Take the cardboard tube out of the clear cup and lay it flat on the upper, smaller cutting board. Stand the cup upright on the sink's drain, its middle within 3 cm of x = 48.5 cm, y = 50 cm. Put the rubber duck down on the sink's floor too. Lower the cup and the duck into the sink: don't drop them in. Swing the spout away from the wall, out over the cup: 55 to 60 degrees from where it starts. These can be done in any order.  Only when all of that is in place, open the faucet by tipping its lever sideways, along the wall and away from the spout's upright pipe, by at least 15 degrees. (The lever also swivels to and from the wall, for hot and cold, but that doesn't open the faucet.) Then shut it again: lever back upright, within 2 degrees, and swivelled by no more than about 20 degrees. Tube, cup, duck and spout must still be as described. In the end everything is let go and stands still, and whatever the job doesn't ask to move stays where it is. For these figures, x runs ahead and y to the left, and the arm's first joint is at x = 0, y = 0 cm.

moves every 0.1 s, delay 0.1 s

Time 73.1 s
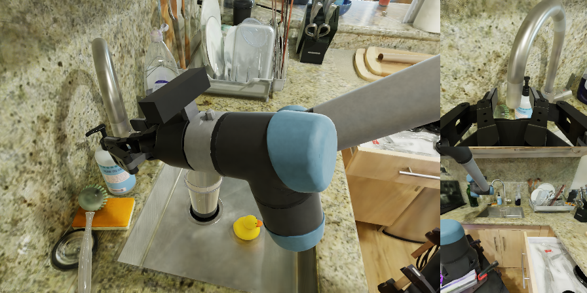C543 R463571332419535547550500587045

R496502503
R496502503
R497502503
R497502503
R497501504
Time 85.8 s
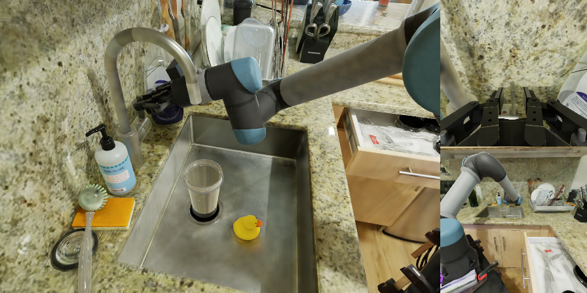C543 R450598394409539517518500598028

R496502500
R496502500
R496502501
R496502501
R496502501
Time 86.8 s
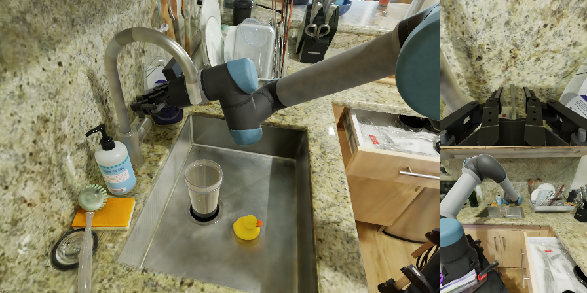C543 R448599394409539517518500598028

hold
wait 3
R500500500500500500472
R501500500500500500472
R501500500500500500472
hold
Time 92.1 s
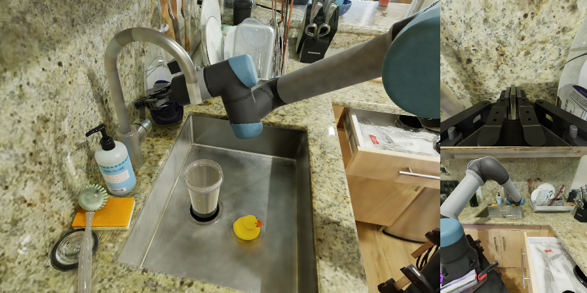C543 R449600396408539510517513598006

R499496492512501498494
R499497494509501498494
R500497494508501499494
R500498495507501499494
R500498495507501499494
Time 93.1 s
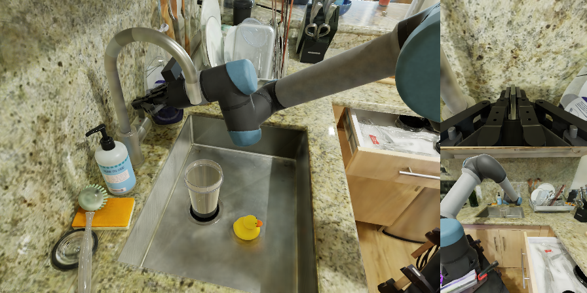C543 R448599394410539518518497598006

hold
hold
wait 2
R500500498501500500522
R500500498501500500522
R500500498501500500522
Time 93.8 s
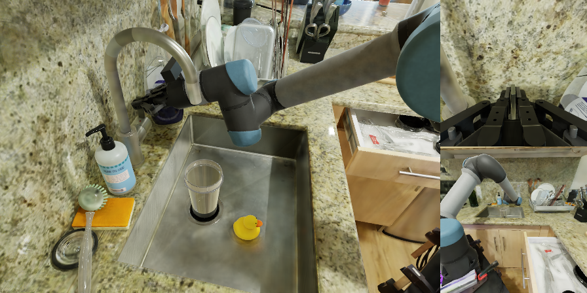C543 R448598394410539518518497598006

R500500499501500499522
R500500499500500499516
hold
R500498500
R500497500
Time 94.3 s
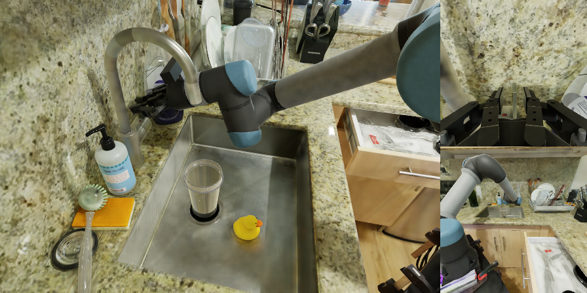C543 R448599393410540518518496598028

R500497500
R500497500
R500498500
hold
hold
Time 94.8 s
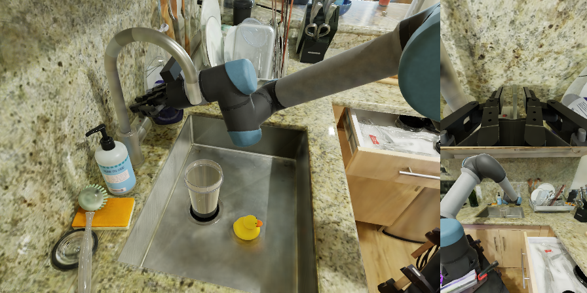C543 R448598393410540518518496598028

R511491499499500501500
R522482498497500501500
R539467496496500501517
R553455494496500501517
R545462495497500501517
R534473496498500501517
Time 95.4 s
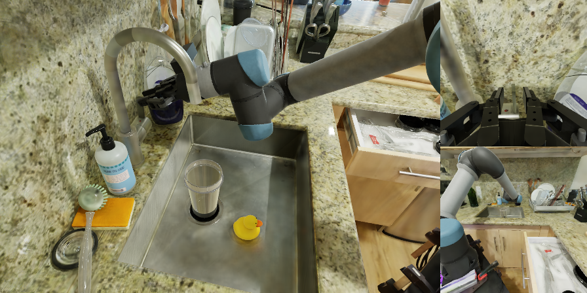C543 R458590392410539517518499598037

R520485498499500500508
R511493499
R505497500
R503499501
R501501501
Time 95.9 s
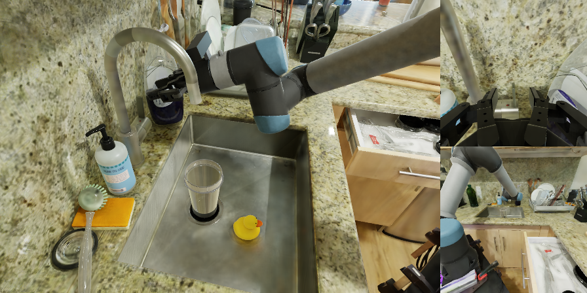C543 R462586391410539517518500598045

R501501501
hold
hold
hold
hold
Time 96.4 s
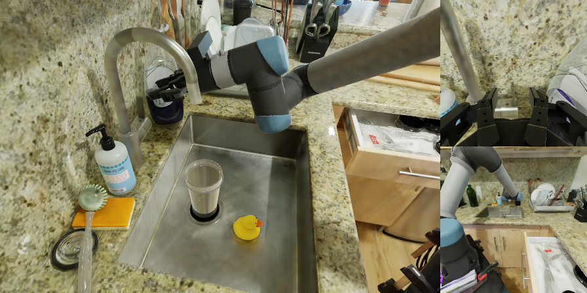C543 R463586391410540517518500598045

hold
hold
hold
hold
hold
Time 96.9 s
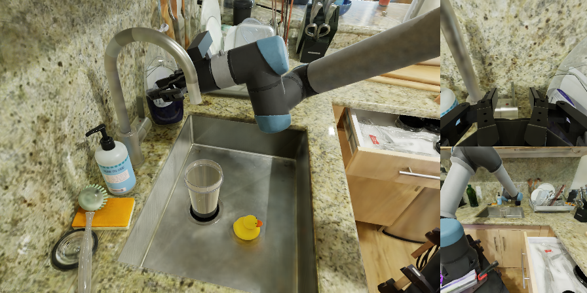C543 R463586391410540517518500598045

hold
hold
hold
hold
hold
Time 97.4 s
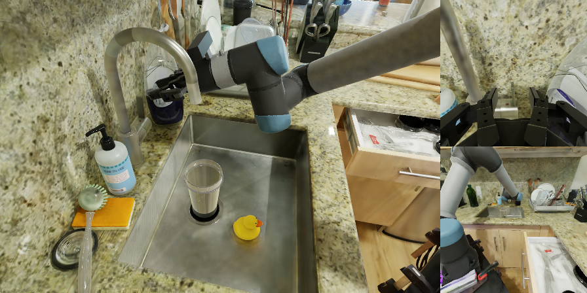C543 R463586392410539517518500598045

done
